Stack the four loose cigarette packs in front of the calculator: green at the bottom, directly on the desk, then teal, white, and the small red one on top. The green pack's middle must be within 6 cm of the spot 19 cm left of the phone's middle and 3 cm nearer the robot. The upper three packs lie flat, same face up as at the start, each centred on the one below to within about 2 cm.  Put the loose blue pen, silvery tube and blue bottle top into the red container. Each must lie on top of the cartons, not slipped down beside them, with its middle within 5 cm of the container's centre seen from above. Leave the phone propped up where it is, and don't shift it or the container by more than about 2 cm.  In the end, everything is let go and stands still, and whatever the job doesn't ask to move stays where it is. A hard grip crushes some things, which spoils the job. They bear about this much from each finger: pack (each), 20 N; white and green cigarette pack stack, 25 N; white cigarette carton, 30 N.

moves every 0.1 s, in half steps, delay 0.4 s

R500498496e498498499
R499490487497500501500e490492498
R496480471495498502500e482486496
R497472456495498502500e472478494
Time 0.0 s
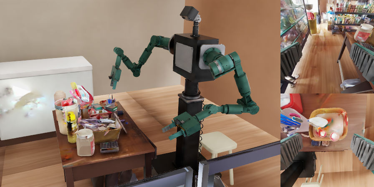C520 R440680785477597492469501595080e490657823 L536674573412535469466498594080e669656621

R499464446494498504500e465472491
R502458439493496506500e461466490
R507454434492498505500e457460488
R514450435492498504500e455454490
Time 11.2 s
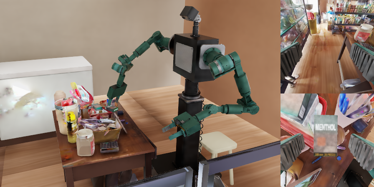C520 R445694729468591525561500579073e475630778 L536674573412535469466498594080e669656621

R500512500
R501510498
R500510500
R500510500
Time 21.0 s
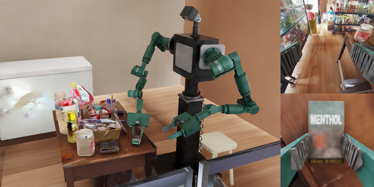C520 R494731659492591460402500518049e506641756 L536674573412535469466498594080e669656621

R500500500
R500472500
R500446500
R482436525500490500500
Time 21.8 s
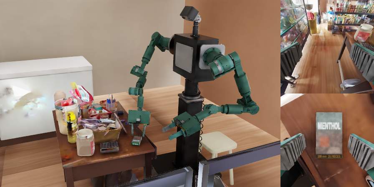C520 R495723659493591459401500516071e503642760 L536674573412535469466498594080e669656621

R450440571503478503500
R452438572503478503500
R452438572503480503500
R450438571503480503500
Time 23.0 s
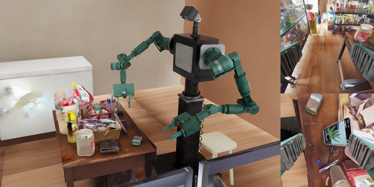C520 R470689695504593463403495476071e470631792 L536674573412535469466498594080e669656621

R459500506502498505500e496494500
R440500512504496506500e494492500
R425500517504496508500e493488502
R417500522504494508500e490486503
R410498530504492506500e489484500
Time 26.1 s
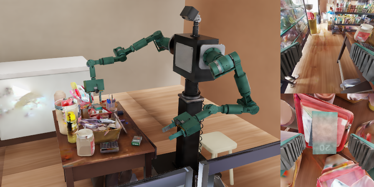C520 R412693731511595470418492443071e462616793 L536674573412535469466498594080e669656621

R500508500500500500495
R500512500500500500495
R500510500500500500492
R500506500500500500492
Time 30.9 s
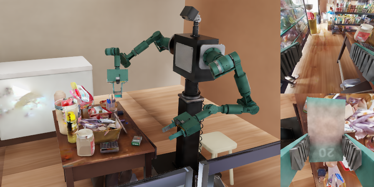C520 R459666700502594467401497486048e470627785 L536674573412535469466498594080e669656621

R581614415504518501500e568510427
R579602425502514505500e569504430
R574590438502510507500e568500438
R568574450501508509500e563498447
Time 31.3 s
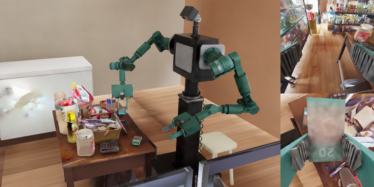C520 R471689679502595469400503505048e481631770 L536674573412535469466498594080e669656621

R557556461499506508500e552496458
R542538473497502507500e538496472
R525520486e523498483
R511506493e512498492
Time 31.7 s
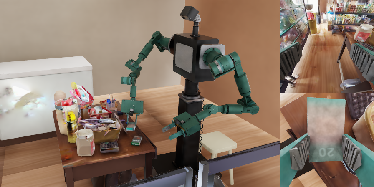C520 R486711664494595471401499516048e495632757 L536674573412535469466498594080e669656621

hold
hold
hold
hold
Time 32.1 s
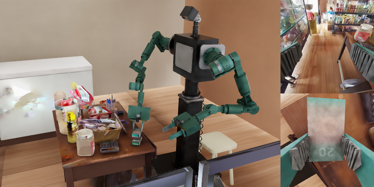C520 R494718659490595470402495517048e502632751 L536674573412535469466498594080e669656621

R498512499
R500524500
R502528501
R500520500
R500514500
R500514500
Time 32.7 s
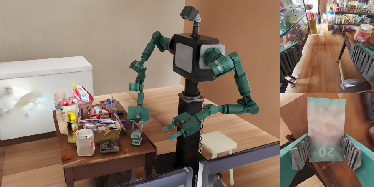C520 R494720659490595470402495518048e503631750 L536674573412535469466498594080e669656621

R502512501
R503508499
R501504498500500500522
R500500500500500500522
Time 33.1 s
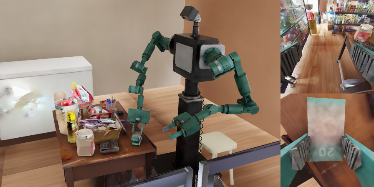C520 R494724659490595470402495518048e505632749 L536674573412535469466498594080e669656621

R500498500500500500514
hold
R500472500
R500446500
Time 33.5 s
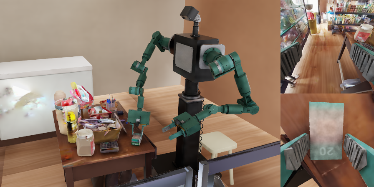C520 R494725659490595470402495518062e506632749 L536674573412535469466498594080e669656621

R481436523500510500511
R460434545503520499511
R449438558503524499500
R447442561501526498500
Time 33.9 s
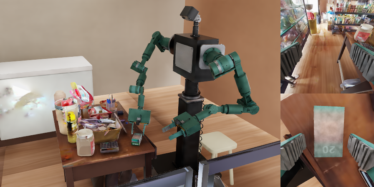C520 R495721659490595470402496518069e504632751 L536674573412535469466498594080e669656621

R447444563501526498500
R445442563501528498500
R445440561501528498500
R447442561503526499500
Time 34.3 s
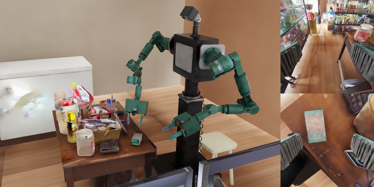C520 R487707668487595472405497533080e493633759 L536674573412535469466498594080e669656621

R447442561503526499500
R447442561501528498500
R447440561501528498500
R447440563501528498500
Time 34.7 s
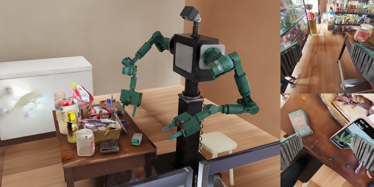C520 R476695682483596476414498551080e483631769 L536674573412535469466498594080e669656621

R468466535500516500500
R491494507
hold
hold
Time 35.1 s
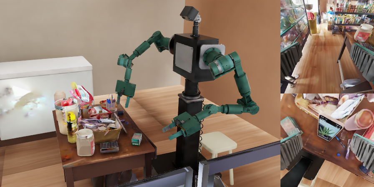C520 R465682695480596480427499568080e475628776 L536674573412535469466498594080e669656621

hold
hold
R489502500e499500502
R460504500498508499500e497496503
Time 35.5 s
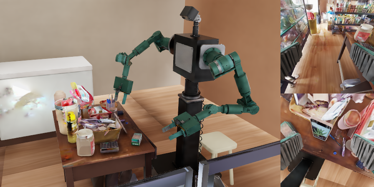C520 R461679698479596481431499572080e473626778 L536674573412535469466498594080e669656621

R422510503498518499500e494492504
R389516512498522499500e492490505
R369522526498526499500e489488507
R361528542500528500500e486484508
R366534557501528498500e487484506
R379538568501526496500e489484507
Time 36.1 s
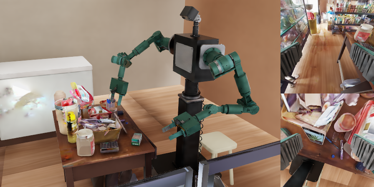C520 R450681698479596482437500577080e472625778 L536674573412535469466498594080e669656621

R398540573501524496500e488486508
R421536569503520499500e491488507
R446530554503514499500e492490505
R470518534501508498500e495492502
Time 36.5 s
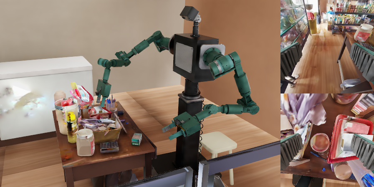C520 R421688708477596487454500589080e470622780 L536674573412535469466498594080e669656621

R489506511e498498499
hold
hold
hold
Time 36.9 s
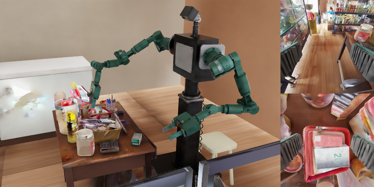C520 R405696722476597492466499594080e467620782 L536674573412535469466498594080e669656621

hold
R502512501
R503522499500498500500
R503528499
R503524497
R503524499
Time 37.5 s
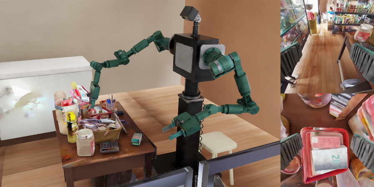C520 R404696723477597492467500594080e467620781 L536674573412535469466498594080e669656621

R500526500
R500522500500498500495
R501516498500498500495
R500510500500500500493
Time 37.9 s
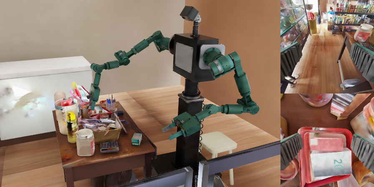C520 R404701722476597492466500594080e468621780 L536674573412535469466498594080e669656621

R500506500500500500493
R500504500500500500493
R503502499500500500493
R502500501500500500493
